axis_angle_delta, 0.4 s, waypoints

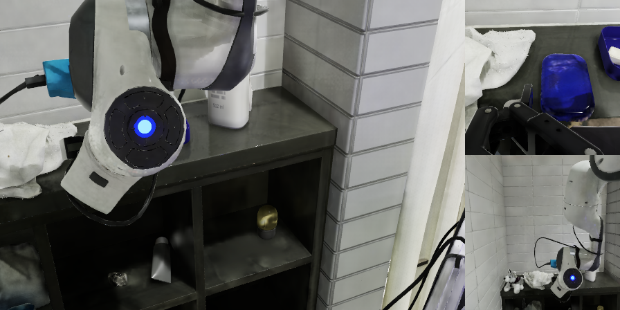R 565 -70 61, 67 -55 -50, -64 -77 0, 88. Camera 71 422 441, 44 -74 -51, -86 -51 0

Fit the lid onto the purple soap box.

position: 3.9 -3.3 -4.5; rotation: 0.51 0.12 -0.85 0.7; gripper: 8.8
